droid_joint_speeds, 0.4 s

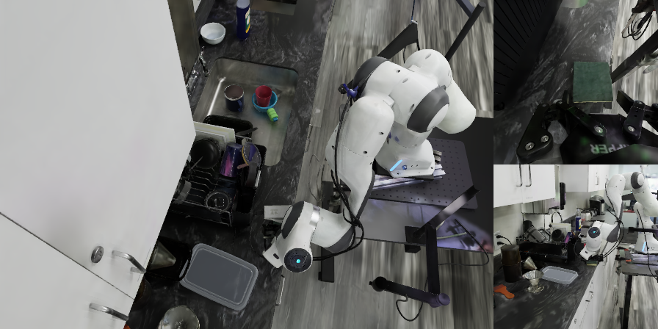R joints 40 39 10 -109 -36 116 -24, 398 315 13, 8 -58 -81, -99 -12 -1, 88. Camera 472 771 1187, 6 -50 -86, -99 -12 0

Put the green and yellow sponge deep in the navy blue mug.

[0.00, 0.01, 0.00, 0.00, 0.00, 0.01, 0.01, 0.49]
